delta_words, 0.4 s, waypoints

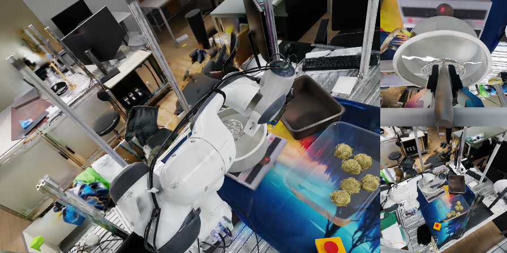R -4 703 645, -33 90 28, -65 0 -76, 12. Camera 1006, -27 66 70, 93 38 0

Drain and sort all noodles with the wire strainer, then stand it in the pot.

R right 8 down 59 near 2 tipaway 4 tipleft 5 close 12
